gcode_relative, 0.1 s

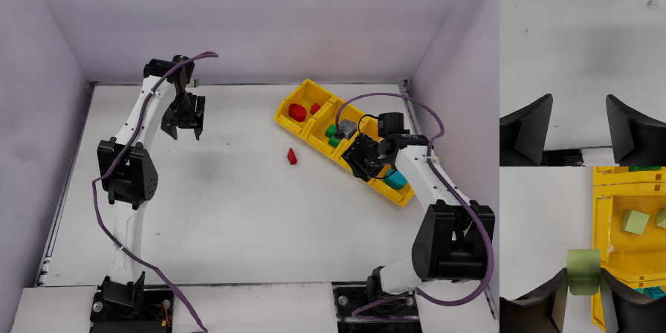R 335 -298 110, 42 25 -87, 73 -66 16, 31. L 440 186 134, 19 -5 -98, -6 -100 4, 60. Camera -149 25 952, 51 -2 -86, -2 -100 1

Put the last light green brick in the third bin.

T1 G91 G1 X14.7 Y-14.6 Z3.8 A0.0 B-2.0 C-2.9 S0.0
T2 G91 G1 X0.0 Y0.0 Z0.0 A0.0 B0.0 C0.0 S60.1
